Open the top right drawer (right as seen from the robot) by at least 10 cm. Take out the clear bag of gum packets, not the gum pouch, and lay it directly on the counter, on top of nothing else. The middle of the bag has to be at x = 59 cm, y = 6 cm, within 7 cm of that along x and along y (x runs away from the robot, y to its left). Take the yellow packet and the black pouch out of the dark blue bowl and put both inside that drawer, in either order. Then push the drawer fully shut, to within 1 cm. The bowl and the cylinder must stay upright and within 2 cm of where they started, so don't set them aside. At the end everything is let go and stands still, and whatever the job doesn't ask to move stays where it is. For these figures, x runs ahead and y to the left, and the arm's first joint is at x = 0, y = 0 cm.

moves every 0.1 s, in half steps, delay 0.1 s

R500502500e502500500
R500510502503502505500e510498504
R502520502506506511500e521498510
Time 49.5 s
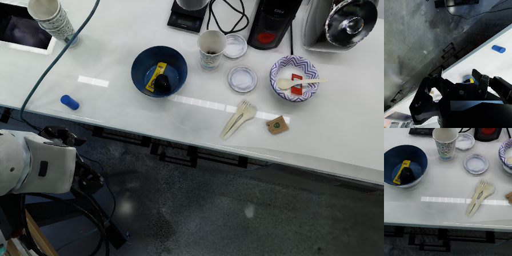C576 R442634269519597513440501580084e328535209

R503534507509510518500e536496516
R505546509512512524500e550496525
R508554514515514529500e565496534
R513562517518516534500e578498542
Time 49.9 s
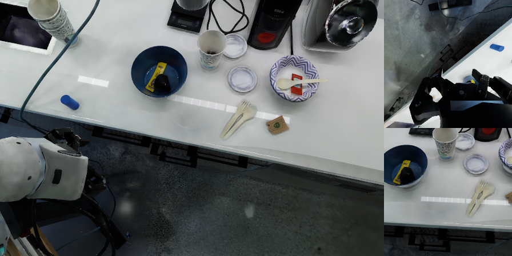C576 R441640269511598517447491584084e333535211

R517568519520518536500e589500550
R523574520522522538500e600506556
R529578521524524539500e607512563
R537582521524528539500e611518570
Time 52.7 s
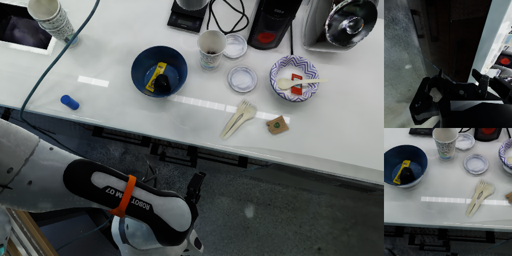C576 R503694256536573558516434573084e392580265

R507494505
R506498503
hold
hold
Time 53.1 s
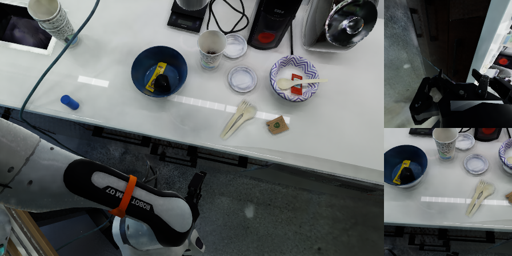C576 R504693257537572559515433573084e392580265

hold
hold
hold
hold
R509518520505506495484
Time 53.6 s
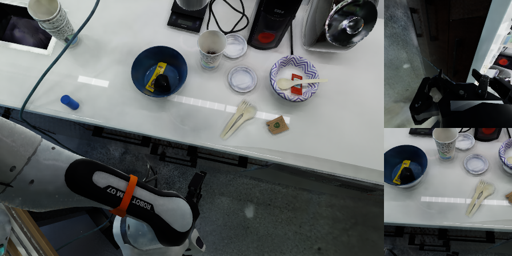C576 R504694257537572559514433573084e392581265

R517540540508512487484
R526566561511516484466
R530590570511520482475
R536594569509520483469
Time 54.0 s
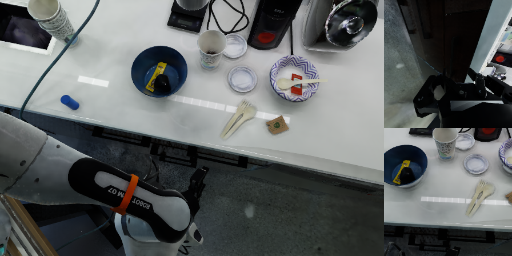C576 R507699265546564562513426567056e393585267

R542590562507518485478
R544574548504512490487
R548558537501508496500
R545540522498506498500
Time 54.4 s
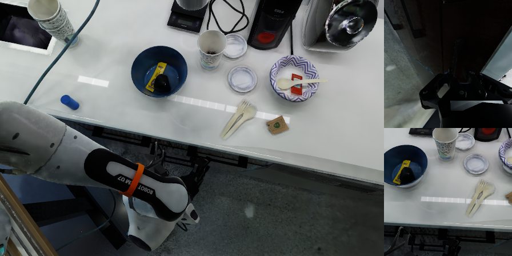C576 R511711276553558562512423563034e394595270

R540528513498506500500
R528518503498508502466
R518512499500508502466
R513508496499508504469
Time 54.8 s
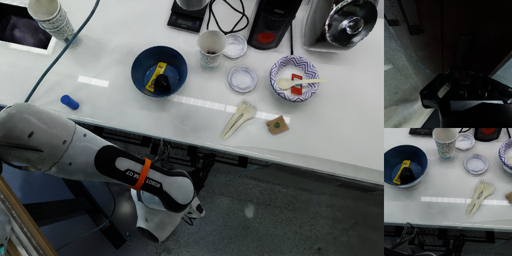C576 R515713278554558561510423563022e396599270

R509508495499508504478
R508502499501506504486
R508502499501506504486
R508502499501506504486
R508502499501506504490
R508502499501506504490
R508502499501506504490
R508502499501506504490
R504502478501506504490
R500502455501506504490
R492502417501506504490
R484502381501506504490
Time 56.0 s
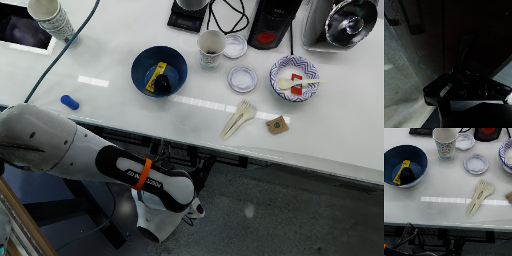C576 R515714277554558561510423563014e397600269

R476502339499506504490
R471502310496508501490
R467502295494508501490
R468502291494508501490
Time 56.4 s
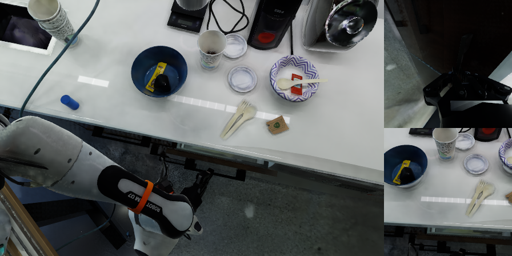C576 R511714260553557563511422561014e400599264

R469502296494508501490
R472502302494508501490
R474502313494508501490
R475502319494508501490
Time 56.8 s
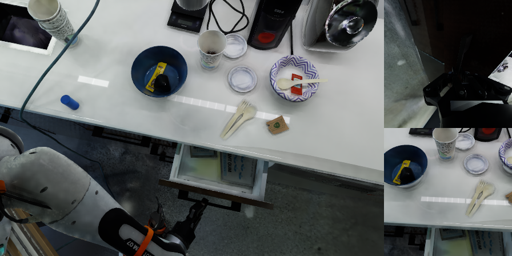C576 R506714234553557563511422561014e405598255

R482502347494506501490
R488502370494506501490
R497504414494506501490
R505504448494504501490
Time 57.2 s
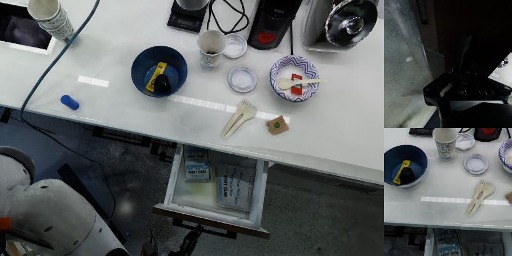C576 R502714215554557562512422561014e409599247

R510504475494504501521
R513504486494502501521
R512504488494502501520
R508506489496504501513
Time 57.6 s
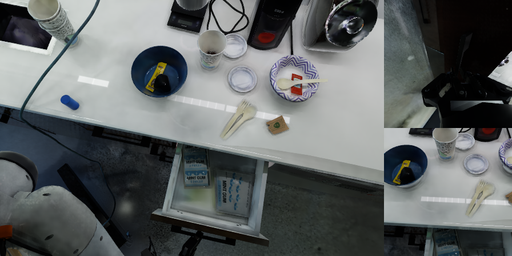C576 R503713213554557561512423562030e410599246

R503506492
R499506496
R498504500
R498502502
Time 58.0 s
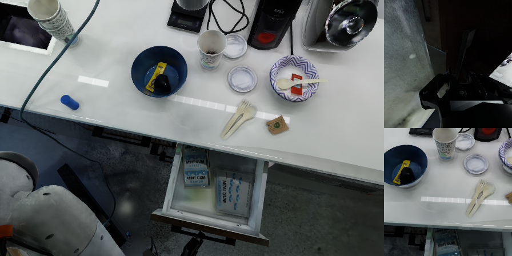C576 R503714212555559559513424564035e410599246

hold
hold
hold
R502496502
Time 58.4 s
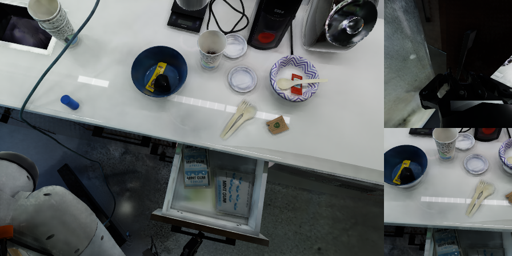C576 R503715212555559559513424563035e410599246

R488480488498498502500
R474462473496494501500
R472442473476476508500
R475426481459458515500
R482412497444444519500
R490412512437436521500
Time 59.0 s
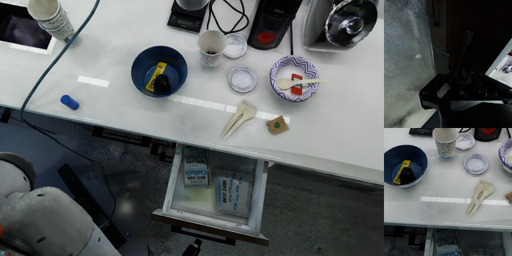C576 R500707206542571556507436576035e408596248

R493420517433434523500
R494432511431434524500
R493442519431432520500
R494450525432428518500
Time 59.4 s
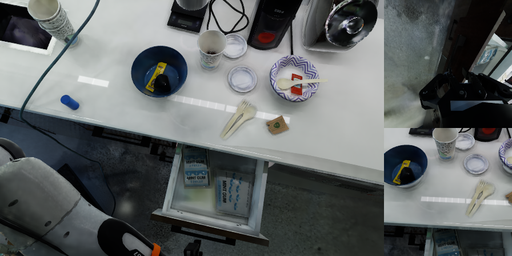C576 R500694209517590540484463591035e403593256

R491468565444420506513
R488480601456414498513
R483490631469410492521
R479492643475410490513
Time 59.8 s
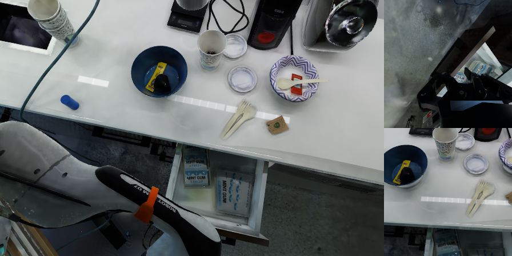C576 R500689223505597523448483584048e397594267

R478488648480410488522
R478484646484410487514
R479482643486412487518
R480482637486414487510
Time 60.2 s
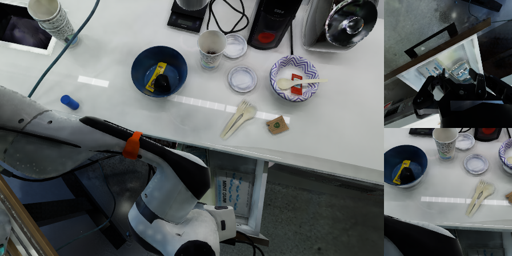C576 R498688248503598518416493554070e388595277

R484482613488428488514
R486484589490440490505
R489486549493460495505
R493490517494476497500
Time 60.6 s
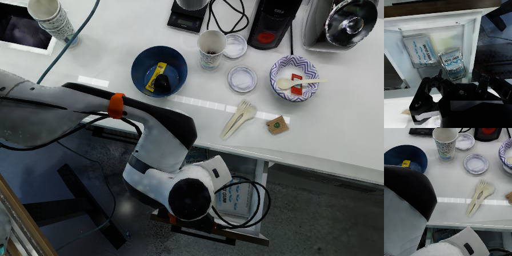C576 R497686264503599515403499526084e382595282

R494492499496486499500
R495492493496490499500
R495492495496492501500
R492494497496494501500
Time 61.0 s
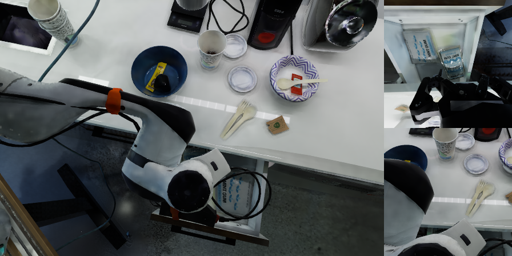C576 R497686264504599514402500522084e381595283

R492494501
R493496503
R493498505
R493500505
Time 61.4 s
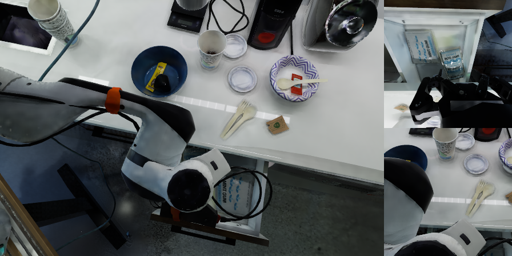C576 R497685264504599513402501520084e381594283

R494500501
R494502499
R496502497
hold
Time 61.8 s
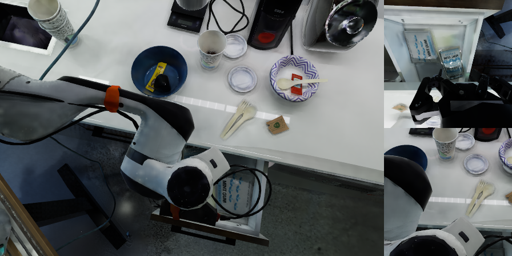C576 R496685264503599513402500520084e381595283

hold
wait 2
R510526512505484509500
R518554524509470520500
R531578530512458526500
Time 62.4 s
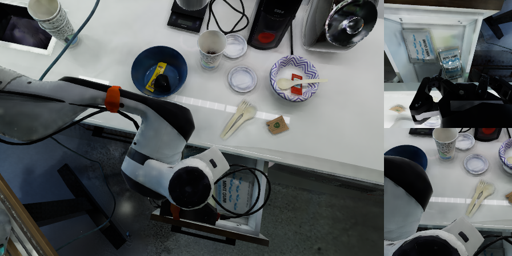C576 R495687266498599514401496515084e384597281

R541590530511456528500
R540584517509466520500
R530572511506478511500
R514558511503486507500
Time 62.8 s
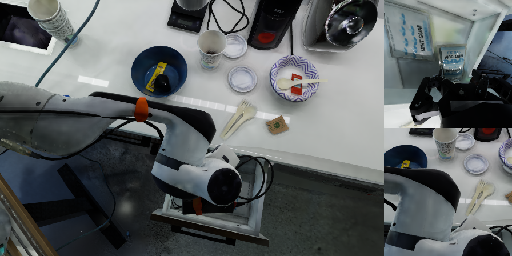C576 R499700268484597517401485498084e394603274

R502548514502492502500
R495540515
R494538513
R496536510501498492500
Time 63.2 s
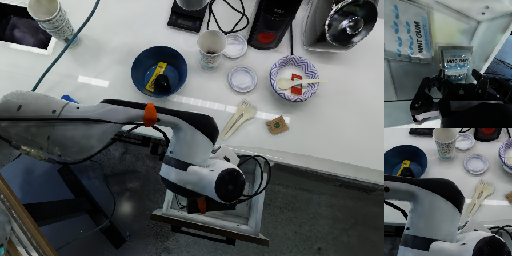C576 R498706268481597516402482495084e396607272

R501534508500498486500
R506530509500500478500
R508526510499500471500
R507520507500502476500
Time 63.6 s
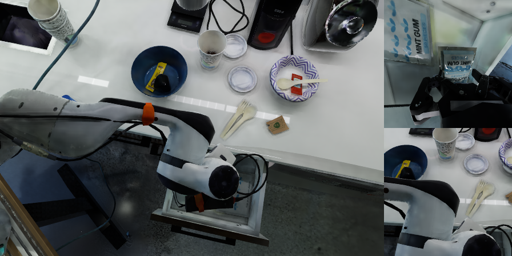C576 R498709269487598514401488494084e394608275

R503512505501502484500
R502508500502502488460
R506504499504502490460
R508502499505502493460
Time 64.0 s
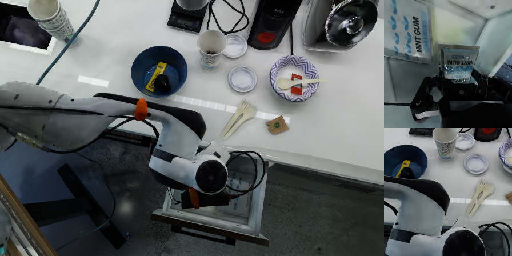C576 R498710269491599513400492494072e391608278

R508502501505502493460
R504506503505502495460
R503506505503500496460
R501506506502500498460
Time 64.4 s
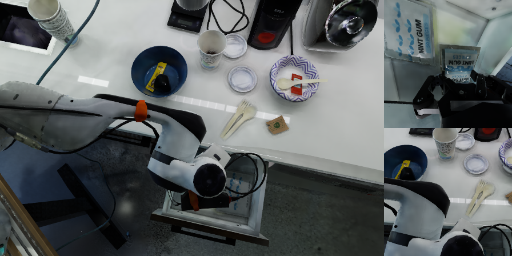C576 R498710269494599514400495495070e390608278

R499506506
R499506506
R499506504
R499506504
